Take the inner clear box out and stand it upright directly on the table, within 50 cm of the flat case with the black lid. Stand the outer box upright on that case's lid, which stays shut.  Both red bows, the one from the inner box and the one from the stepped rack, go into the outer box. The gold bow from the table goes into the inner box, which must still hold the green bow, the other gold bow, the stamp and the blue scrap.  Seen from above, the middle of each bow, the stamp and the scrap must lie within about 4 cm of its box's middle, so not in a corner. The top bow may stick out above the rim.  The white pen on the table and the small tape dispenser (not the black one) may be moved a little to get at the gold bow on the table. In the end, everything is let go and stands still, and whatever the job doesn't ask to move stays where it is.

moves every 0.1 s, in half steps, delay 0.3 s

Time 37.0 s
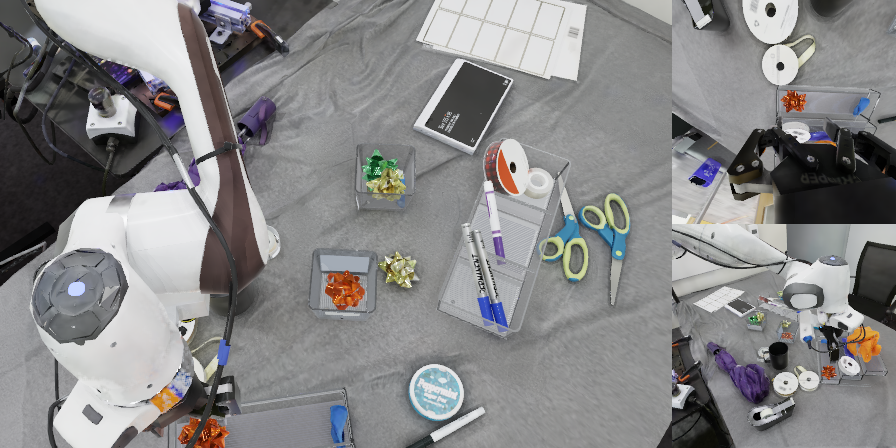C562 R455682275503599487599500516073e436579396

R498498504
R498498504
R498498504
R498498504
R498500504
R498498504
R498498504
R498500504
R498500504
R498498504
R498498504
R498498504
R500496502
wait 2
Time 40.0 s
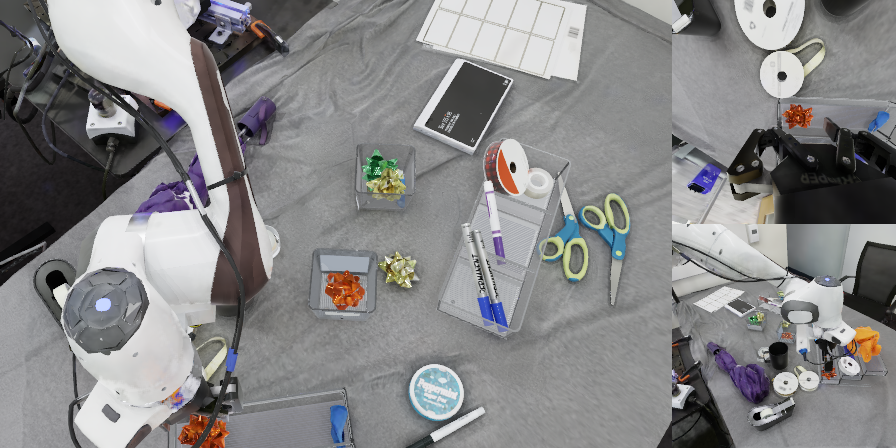C562 R453697278501599489599501515073e437585394

R508534471496498494500
R508522471496500494500
R506516474496500494500
R504514476496500494500
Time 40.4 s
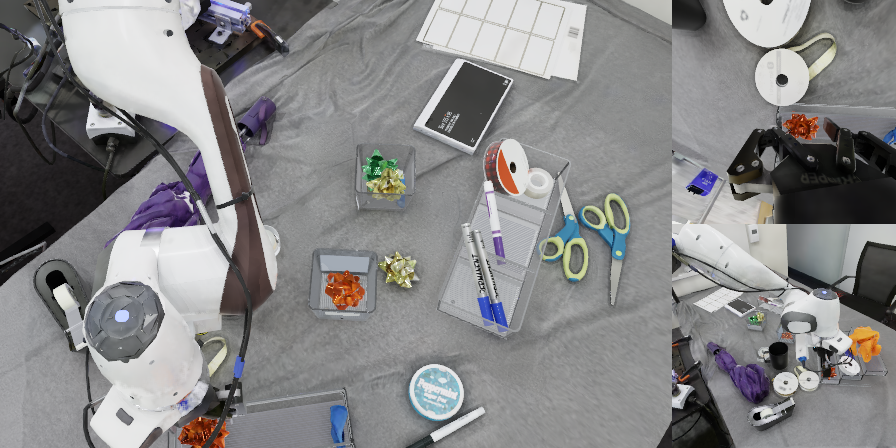C562 R452705278500599488599502516073e438589393

R505514478496500494460
R505514480496500494460
R505512480498498496460
R505508484498498498460
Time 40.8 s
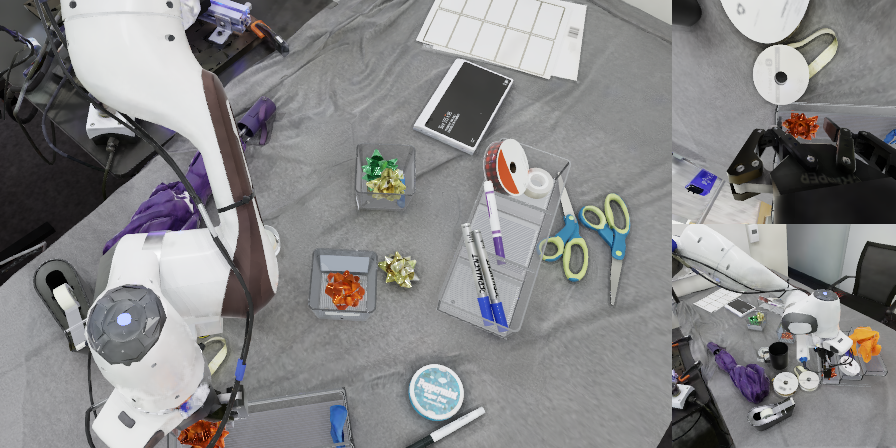C562 R453706277500599488599502516071e438591392

R505502488498498498460
R504502496500498500462
R502502502500498500468
R500500504502498500468
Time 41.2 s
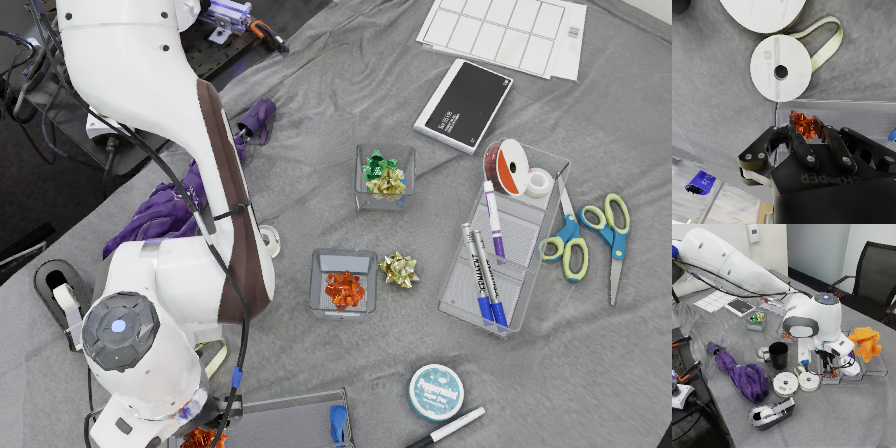C562 R453707275502599486599500515036e437594391

R500500506502498500468
R500500506
R500500506
R500500506
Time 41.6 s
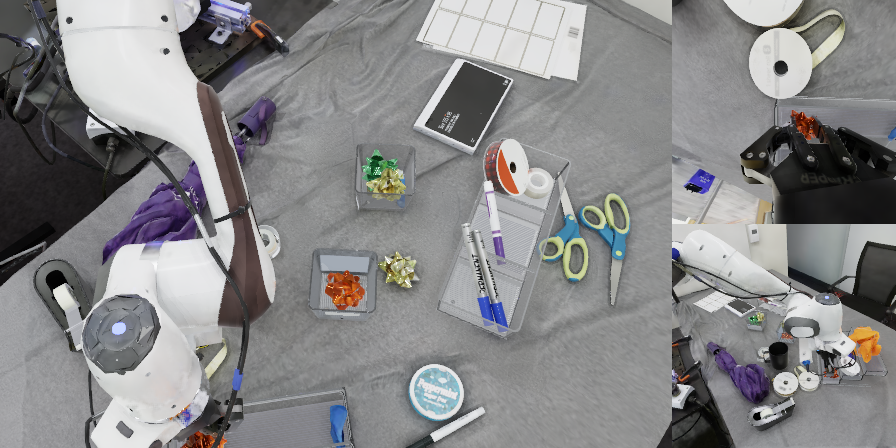C562 R454707274502599486599500516033e436595391

R500500506
R499490516
R498480524
R495460540
R492440557
R490412561
R492388559
R493390551
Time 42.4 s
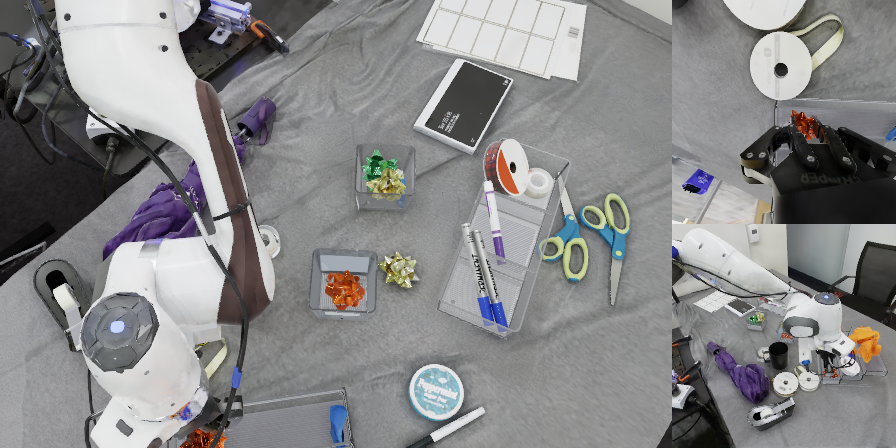C562 R453706276503599487599499517033e436592392

R491402545
R486434539
R484462533
R484480527
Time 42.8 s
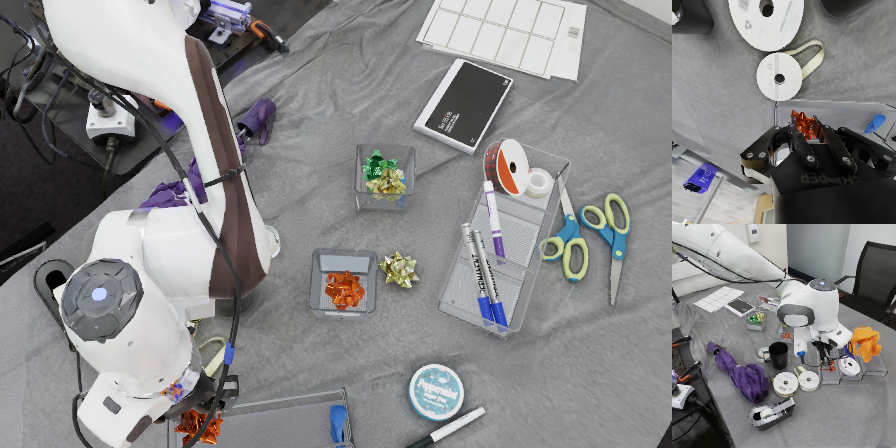C562 R454695280504599487599498517033e436581395

R485486521498502506490
R487484515498502506490
R491484511
R495486508
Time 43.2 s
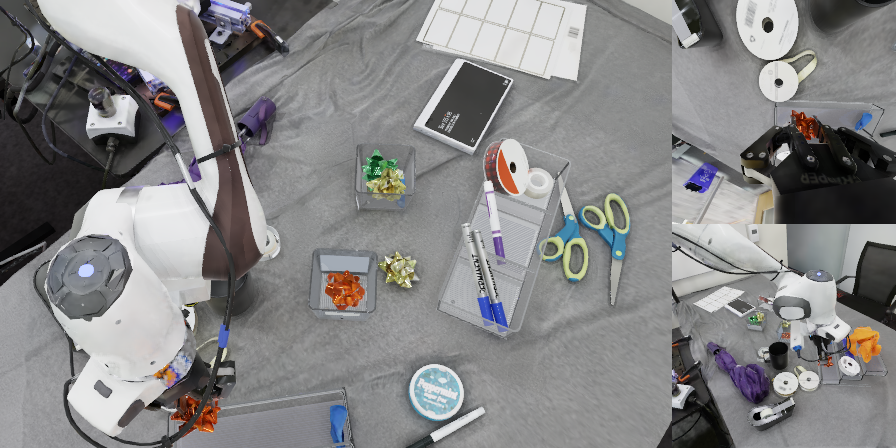C562 R453690282505599488599498517032e436575397

R496492504
R496500502
R498504498
R498506496500502500474
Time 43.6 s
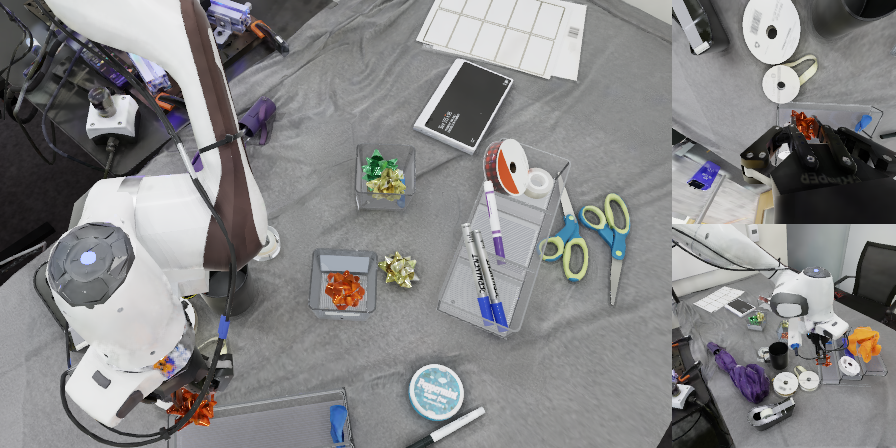C562 R452688284503599487599500517032e437573399

R500504496500500500481
R500504494500500500487
R502502494500500500494
R502502494
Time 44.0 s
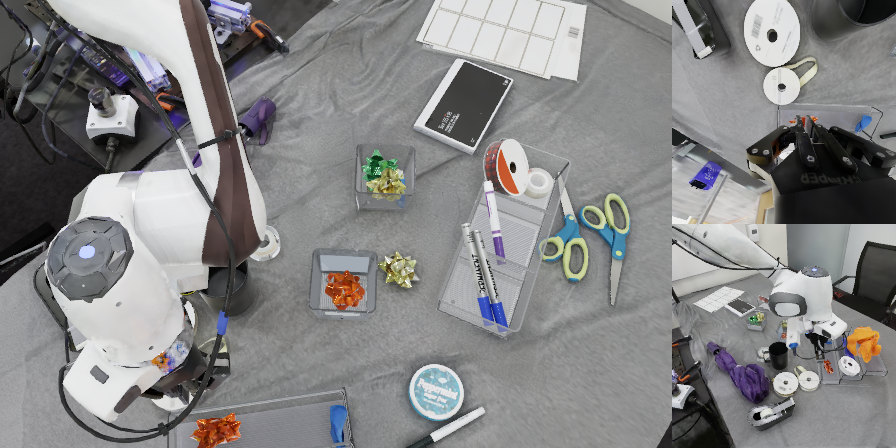C562 R452688285502599487599500516013e437572399

R502502494
R502502494
R502502494
R502502494
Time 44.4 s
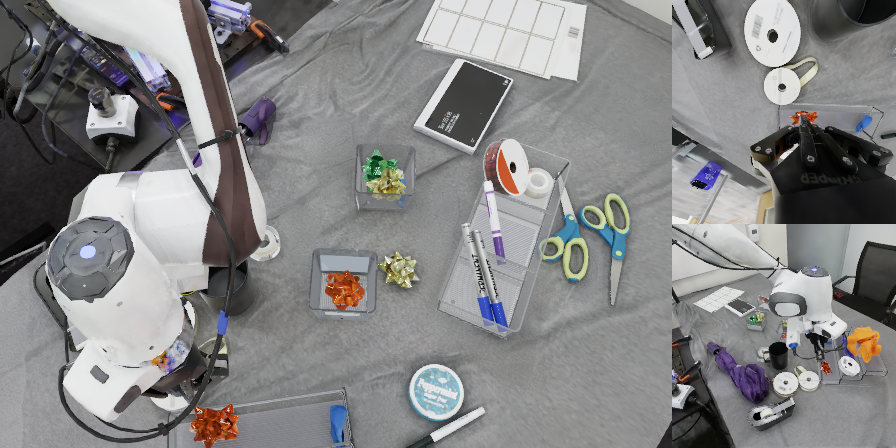C562 R452688285502599487599500516001e437572399

R502504494
R502504496
R500504498
hold
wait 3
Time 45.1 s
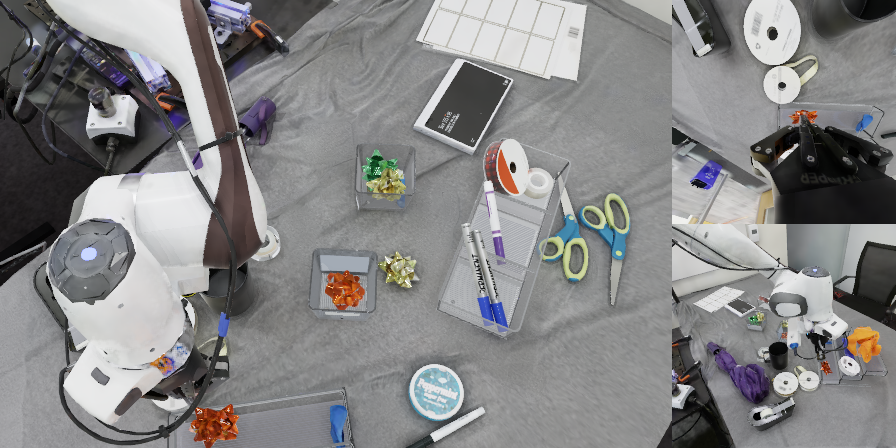C562 R452688284502599486599500516001e437572399

hold
hold
R506500498500500500540
R510500495500500500540
R514500493500500500540
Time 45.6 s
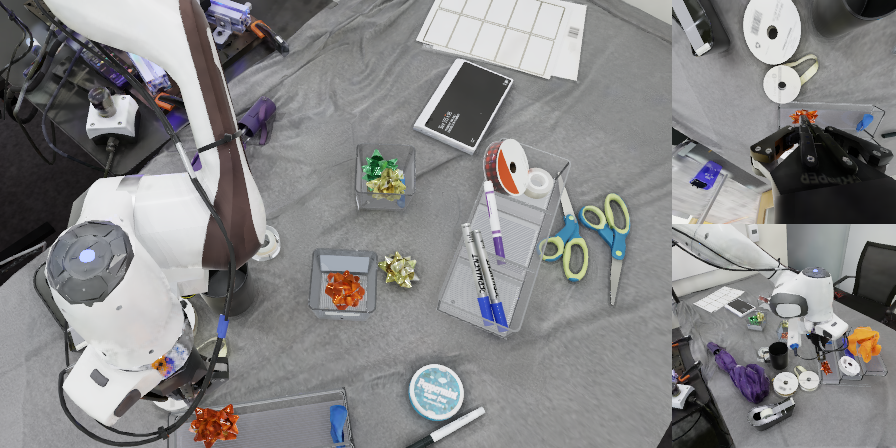C562 R452689284502599486599500516001e437573399

R515500491500500500540
R515502489500500502540
R515502489500500502540
R511502491500500502537
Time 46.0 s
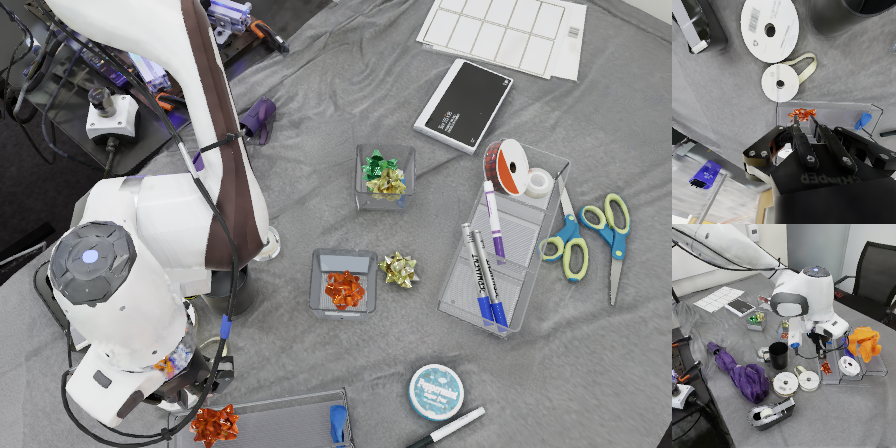C562 R453688283503599486599499516029e437573399

R508502496502500502527
R504502498502500502518
R502502500500500502508
hold
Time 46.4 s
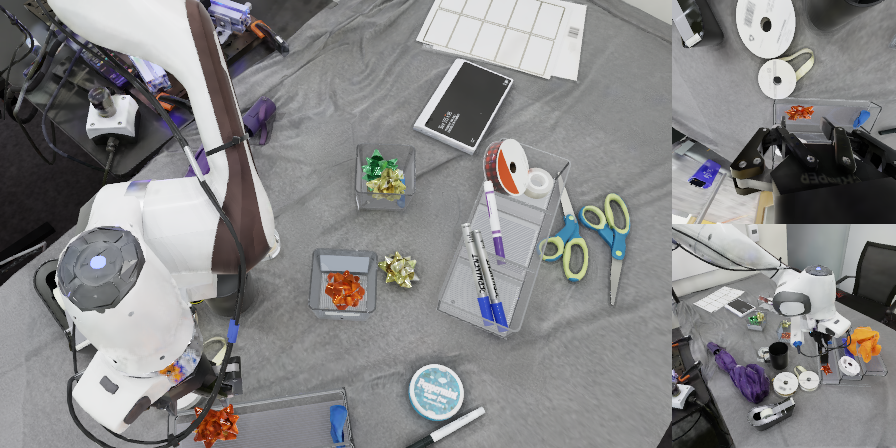C562 R455688282503599486599499516068e438575398

hold
hold
hold
hold
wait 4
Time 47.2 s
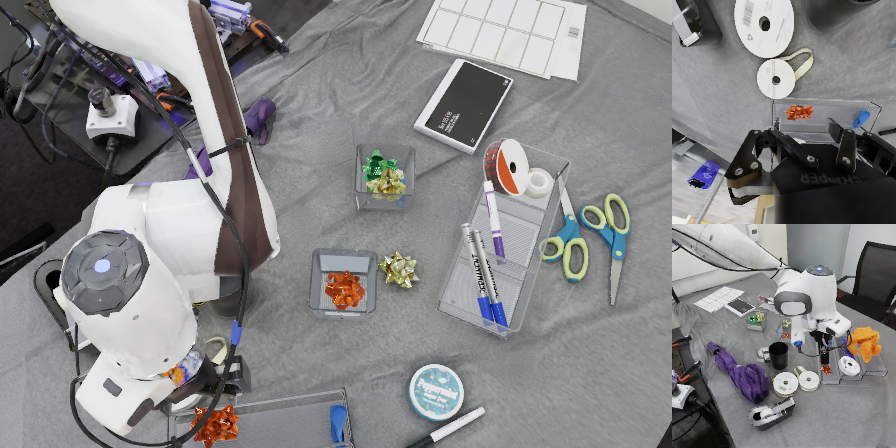C562 R456689282503599486599500516080e438575398

hold
hold
hold
hold
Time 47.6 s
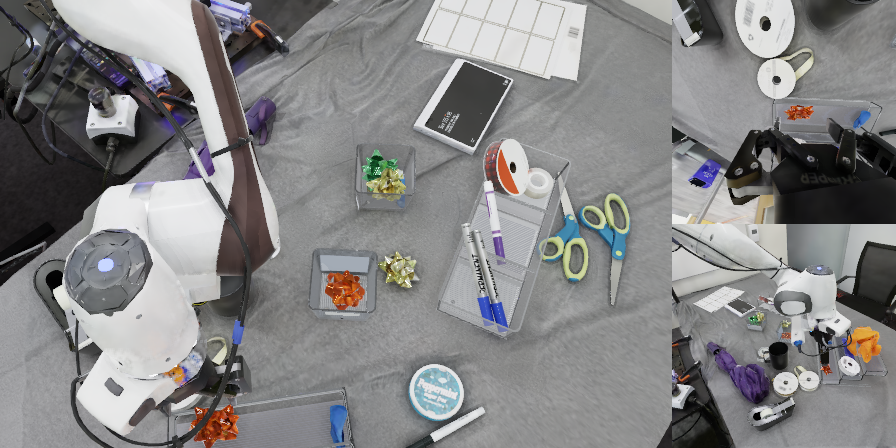C562 R455689282502599486599500516080e438576398

R502512498498500498500
R504526496494500498500
R505544490490500497500
R507560490486500495500
R509568489490500495500
R509570491494500494500
R509560489496500494500
R509552483498500494500
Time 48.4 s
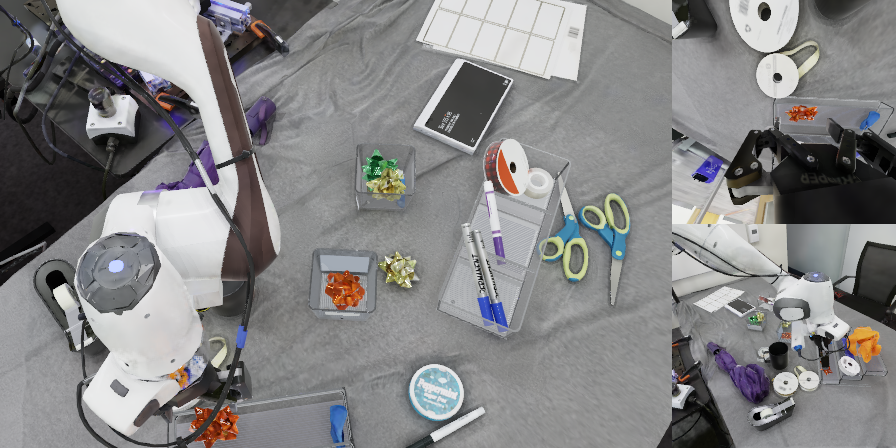C562 R455694280501598482599502516080e439578397

R511540481498500494500
R511532479498500494500
R509520481498502492500
R507512486498502492500
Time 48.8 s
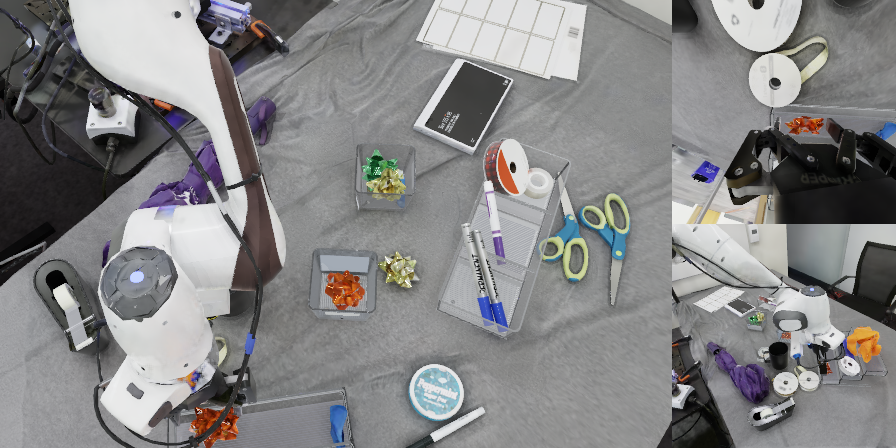C562 R455704280501598481599503516080e440584395

R505506488498502492500
R505500488498502492500
R507500490498502492460
R507500490500502492460
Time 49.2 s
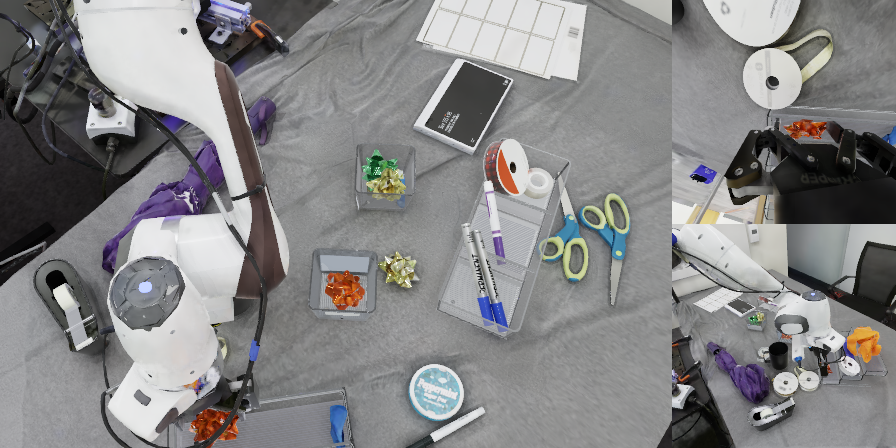C562 R456707279500598480599503517080e440587394

R505502492500500494460
R502502496500500496460
R502502498500498498460
R502502500500498500460
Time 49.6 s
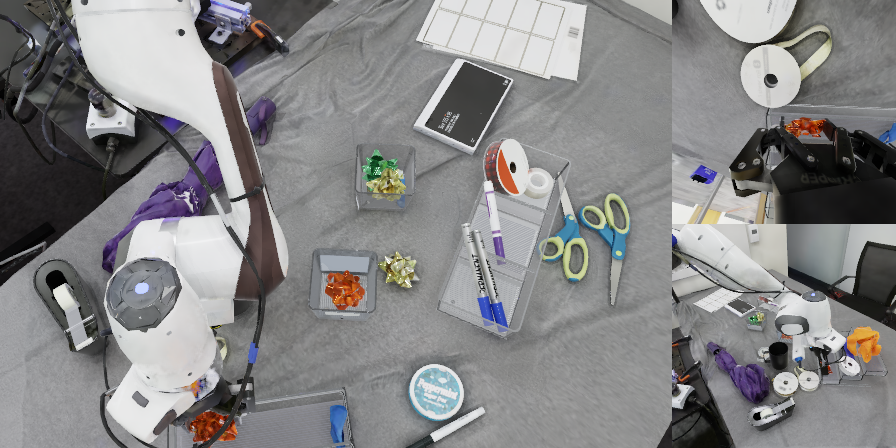C562 R456707278502598480599501516061e440587394

R502500502500498500465
R502500502500498500471
R500498502500498500471
R500498500500498502471
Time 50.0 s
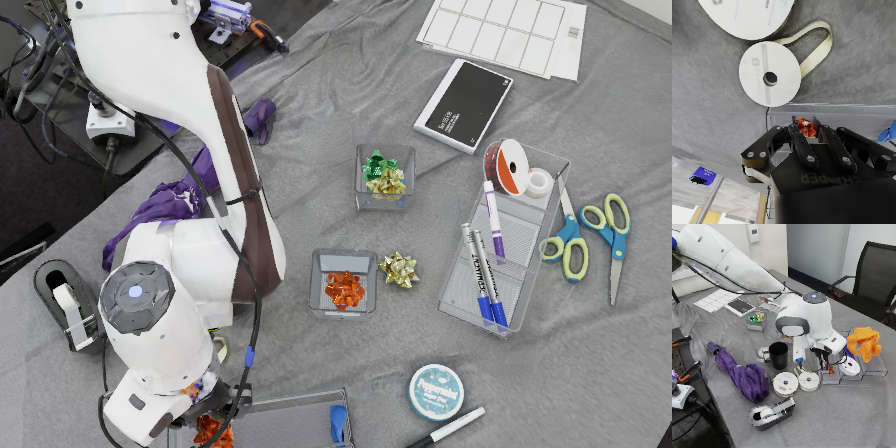C562 R456707278504598480599500515030e439588394

hold
hold
hold
hold
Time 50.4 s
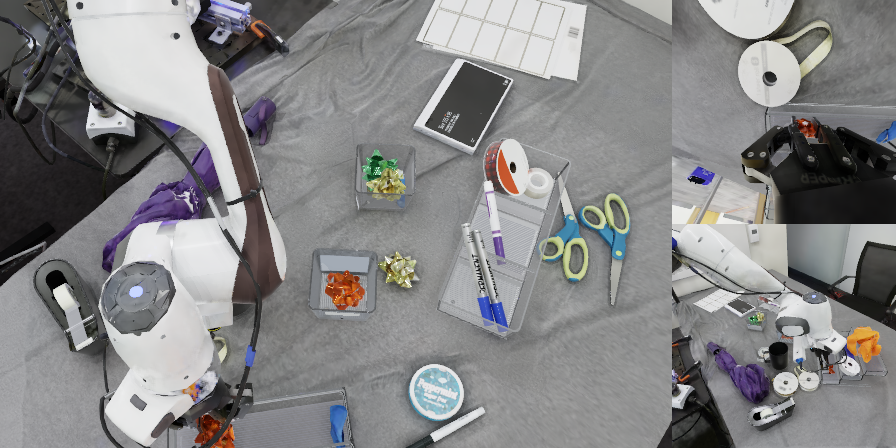C562 R457707278504598480599499516030e439588394

R498490504
R496478506
R497452514
R495428522
R492400533
R489382547
R487392555
R486410557506500502490
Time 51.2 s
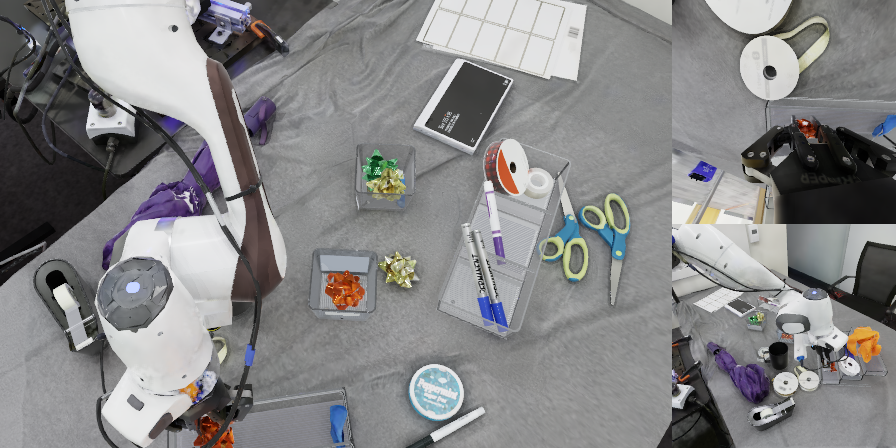C562 R457703276504597478599499516029e439585394

R485444553506500504490
R485472547506500504490
R485490541506500504490
R486496535506500504490
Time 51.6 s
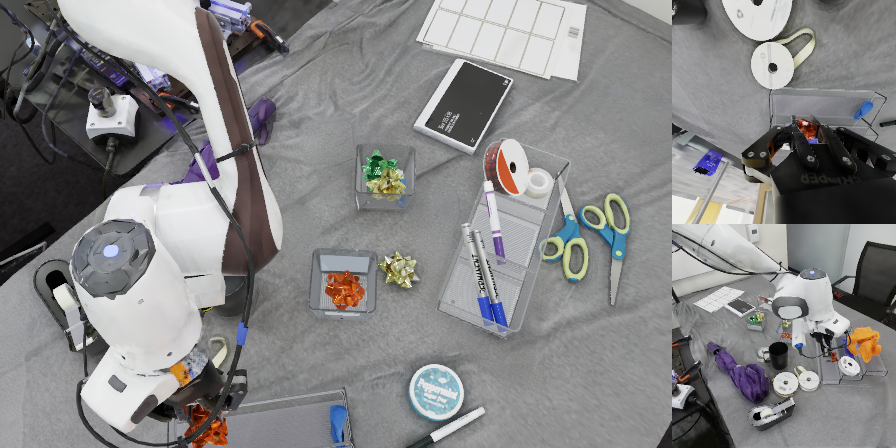C562 R458688278505597477599499516029e439575398

R488494529506500504490
R490490525504500504490
R491488521
R495490516
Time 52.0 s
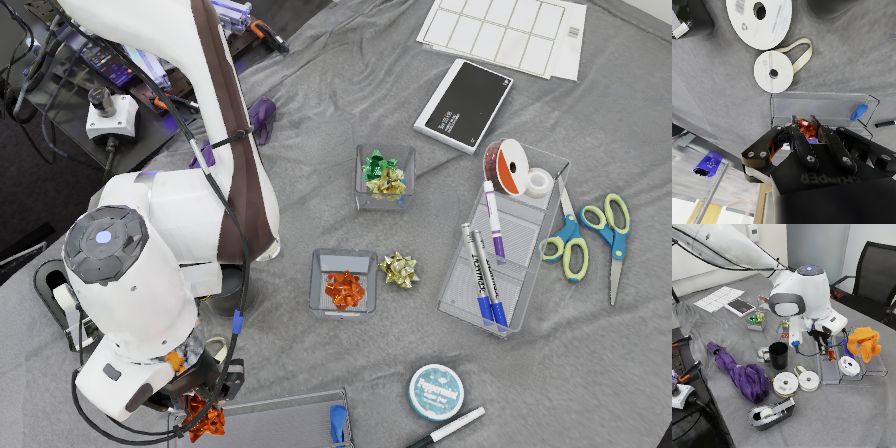C562 R457687280505597478599499516028e438572400

R499494510
R500498506
hold
R500504496
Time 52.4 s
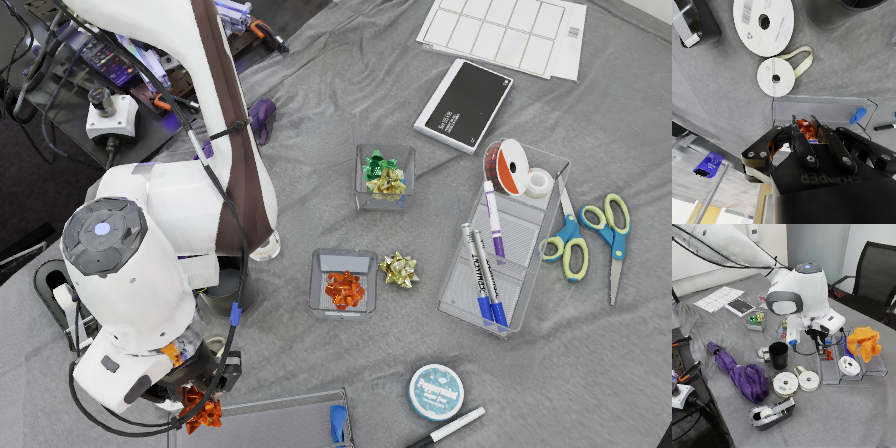C562 R456686283504598479599500517028e438570401

R500504494
R500502494
R502502494
R502502494
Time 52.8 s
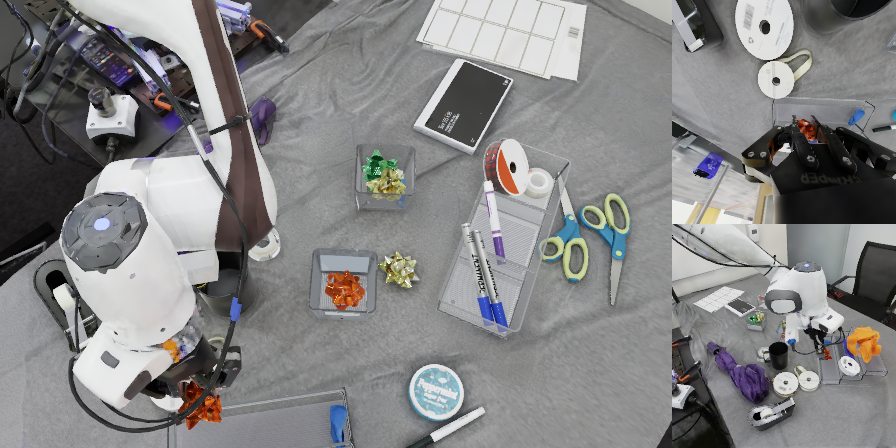C562 R456685284504598480599500517028e438569402

R502502494
R502502494
R502502494
R502502494
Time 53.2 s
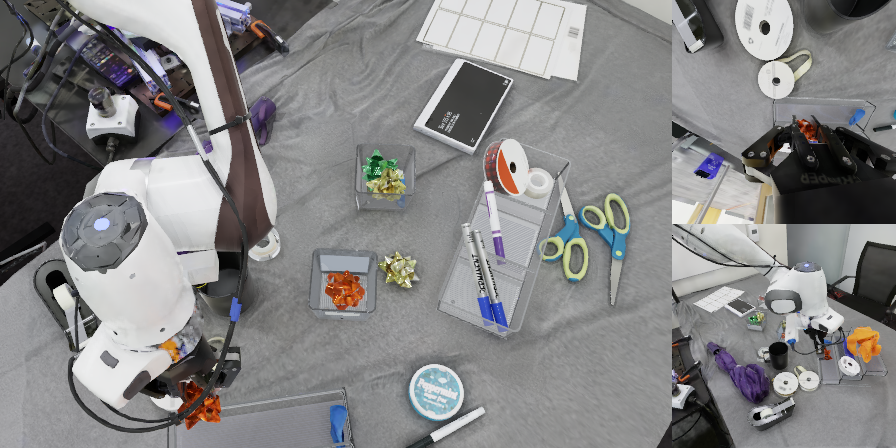C562 R455685284503598480599500516028e438569402

R502502494
R502504494
R502504496
R500504496
R500504498
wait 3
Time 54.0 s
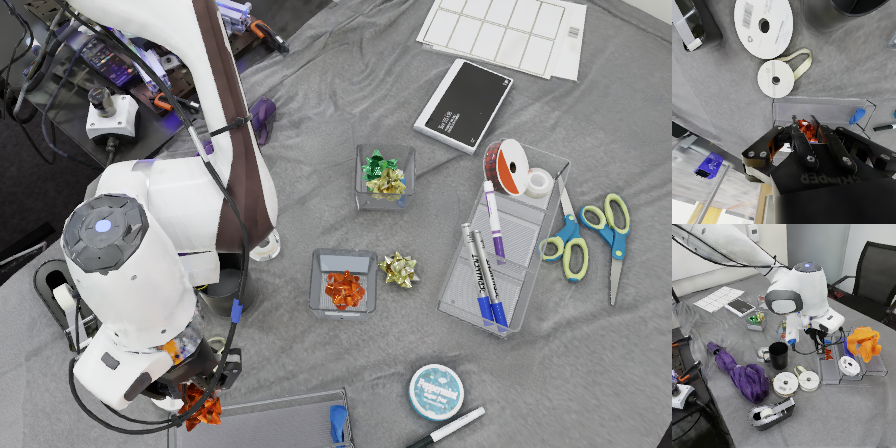C562 R456686283503598480599500516027e439569401

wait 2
R506486508500498500490
R515474517500496500490
R534462536500490500490
R552452557500486500490
R554450569500484500490
R557458585500480498490
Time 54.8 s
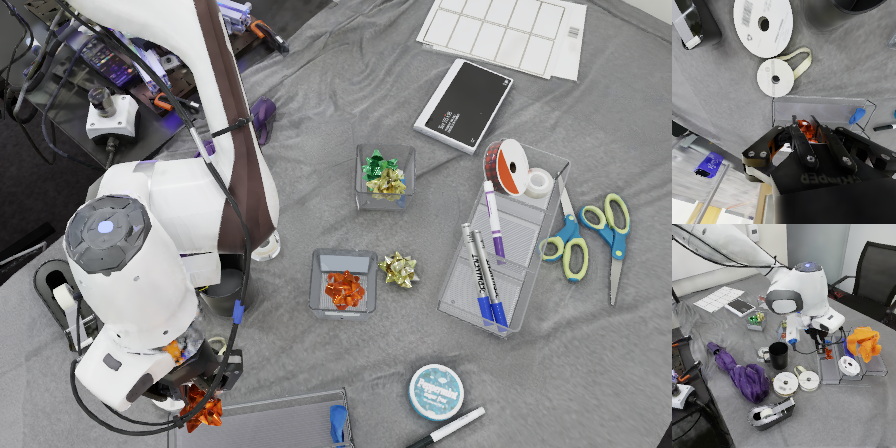C562 R457685283503598479599500517026e439569402

R558470593500474498490
R556480595500470498490
R560486596498468498490
R562488596498468498490
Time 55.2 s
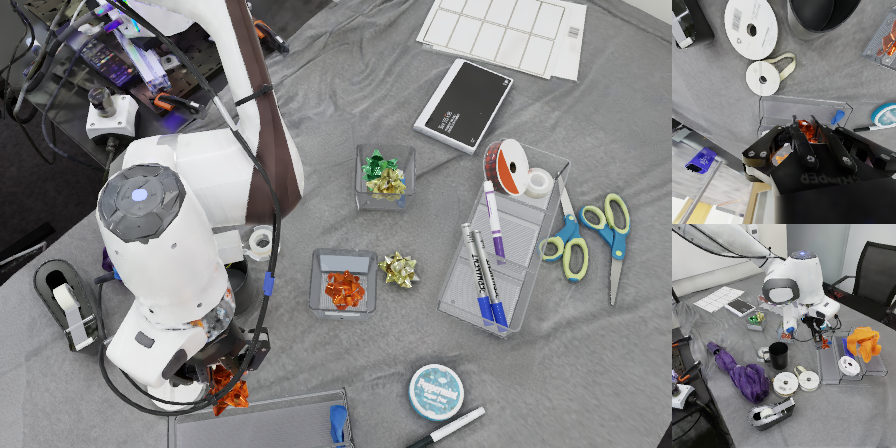C562 R466680289505598479597500523026e441564406

R562488598498468498490
R545486579498476498490
R545484579496476498490
R547484579496474498490
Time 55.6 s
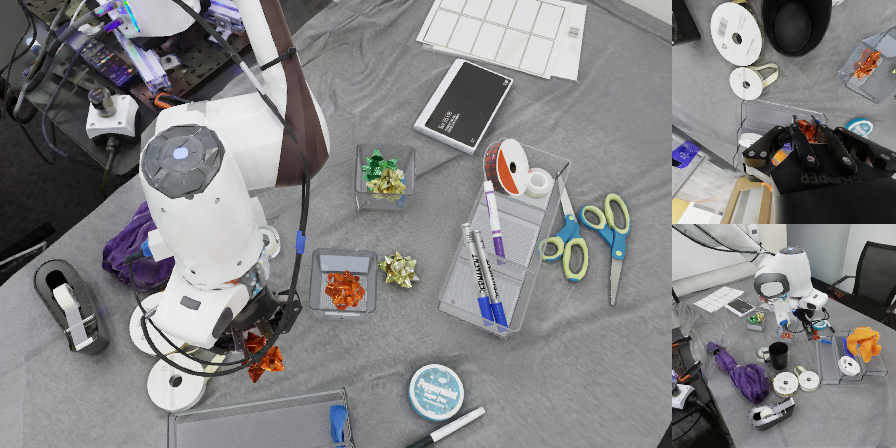C562 R474680298507598480594500534026e442559410

R556486587496472498490
R545486575498476498490
R547486577496476498490
R547484579496474498490
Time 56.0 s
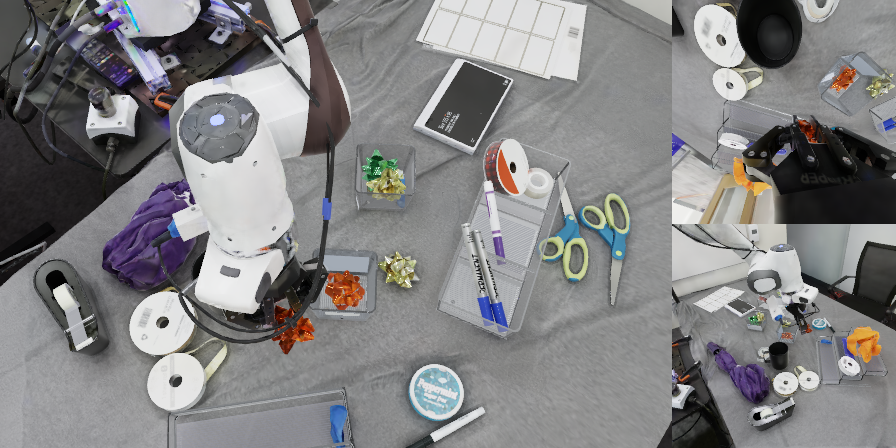C562 R484680308510598481589500546026e444555414

R553486585496472498490
R538486570496478498490
R536496566496476498490
R534508564496476498490
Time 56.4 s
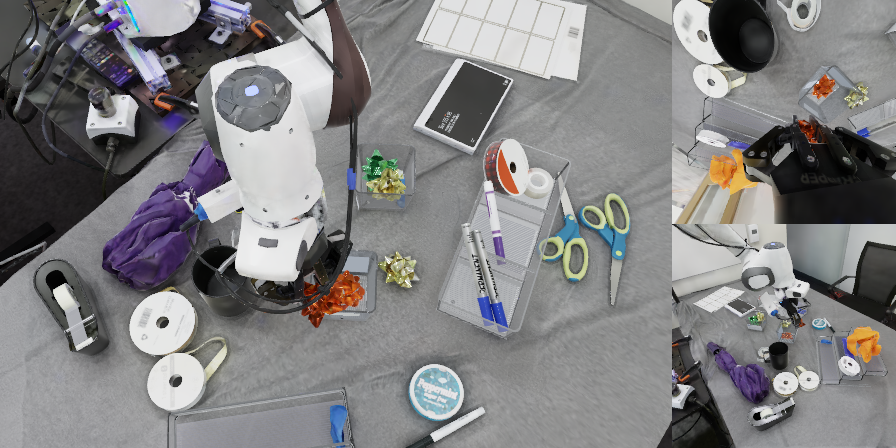C562 R492680317512598482584500555026e445553418

R525532555496480498490
R519546543496486498490
R510552531496490498490
R505552518496492498490
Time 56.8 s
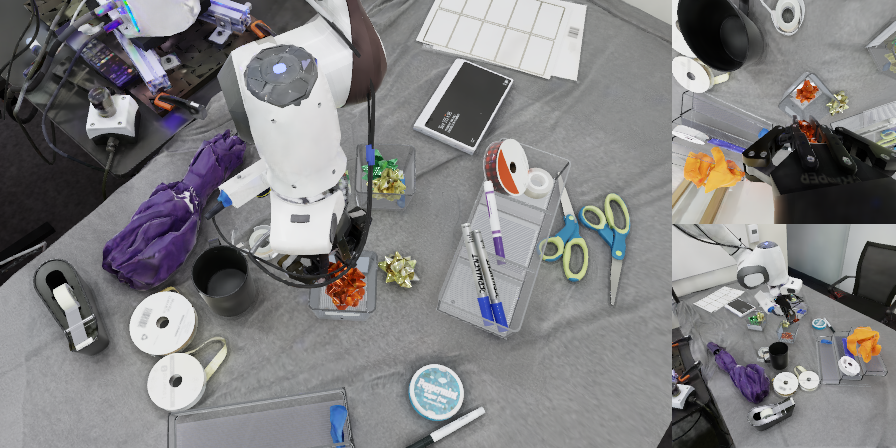C562 R499681325514597483578499562026e446552420

R503546510498494498490
R500538506
R502528502
R504520500
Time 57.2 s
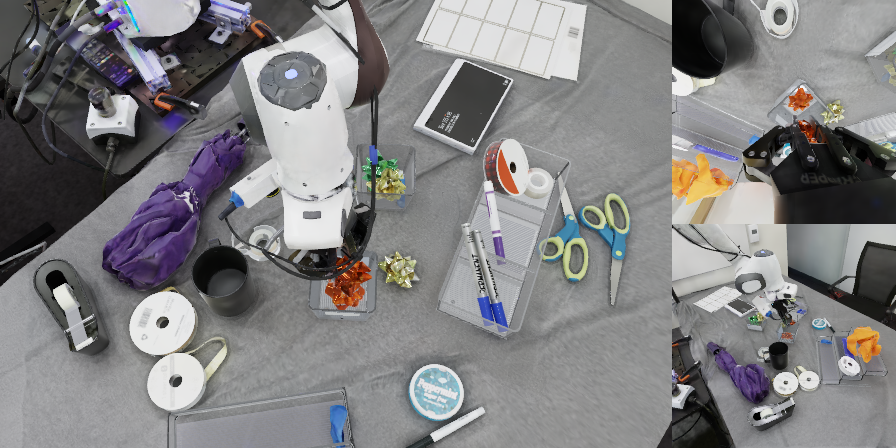C562 R501688329515597483576500565026e447553419

R506512498498496496490
R508512498498496496490
R508514498498498494490
R508516498498498494490
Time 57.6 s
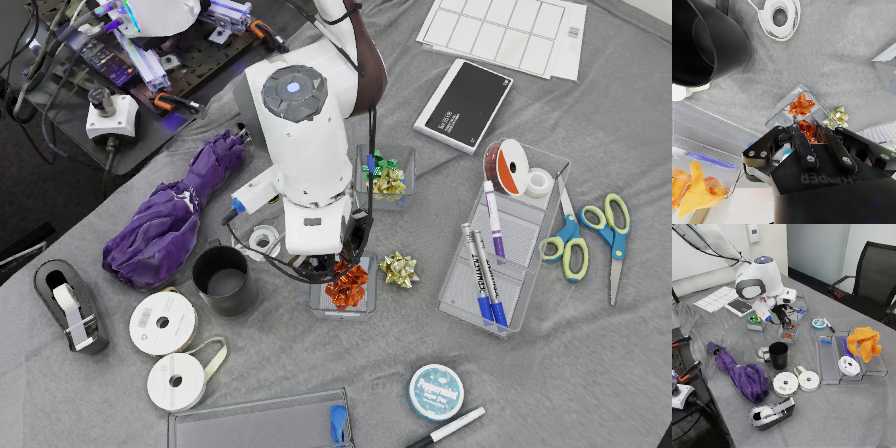C562 R500693330514598483576501565026e449556417

R506514498498498494490
R506510498498496496490
R506504498498496496490
R508500498498496496540
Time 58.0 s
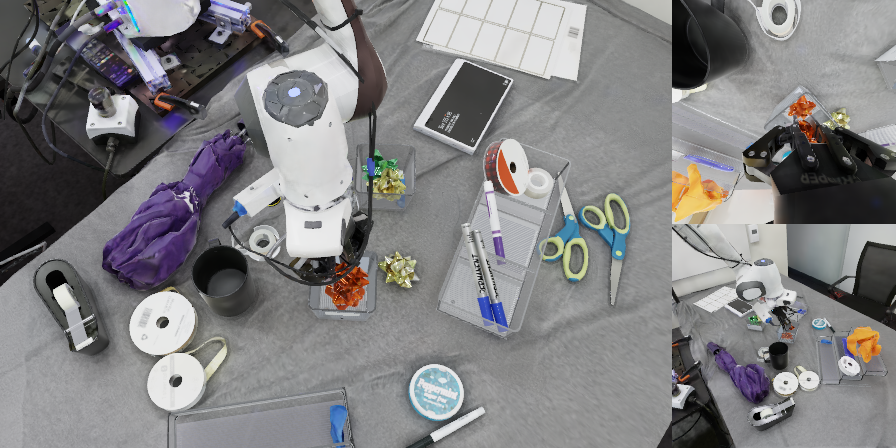C562 R500695330514598483576501565025e449557416

R508498498498496496540
R506498498498496496540
R504498500498498496537
R502500500498500496527
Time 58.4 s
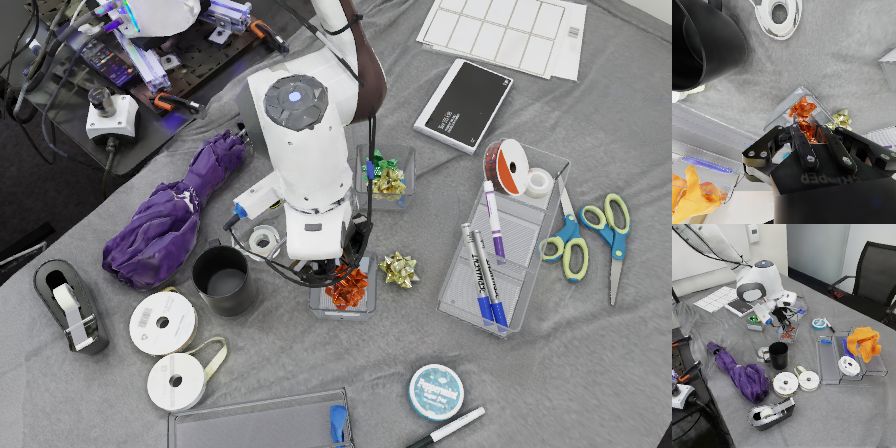C562 R501697330514598483576501565031e450558416

R500500502500500498517
R498502504500500500508
R498500504
R498500504
